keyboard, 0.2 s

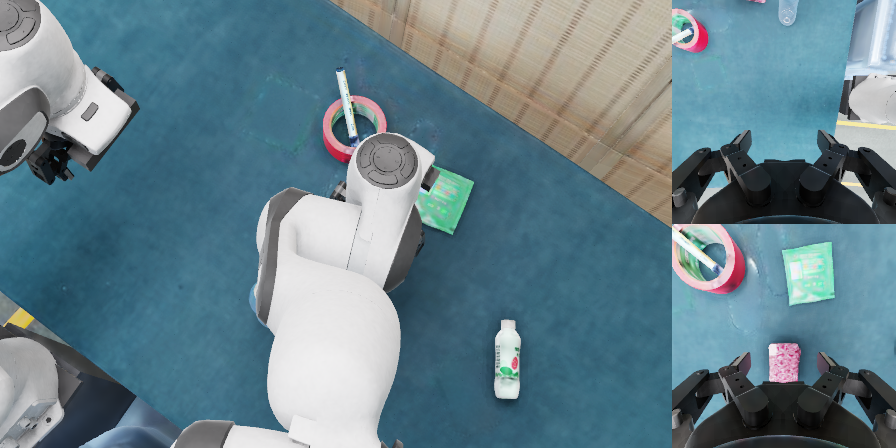R 57 1265 315, 0 100 1, 84 0 -54, 85. L -313 1068 377, -3 100 -1, -55 -3 -83, 85. Camera 1374, 0 97 25, 100 0 0

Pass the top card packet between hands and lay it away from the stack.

R> a6 f21 s9
